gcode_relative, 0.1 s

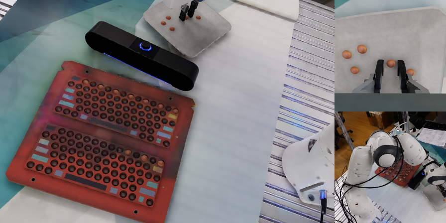R 442 -341 20, 0 1 -100, -54 -84 0, 24. Camera 385 415 733, 1 -50 -87, -93 -31 18

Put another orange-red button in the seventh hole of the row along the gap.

G91 G1 X0.3 Y-0.2 Z0.3 A0.0 B0.0 C0.0 S22.6
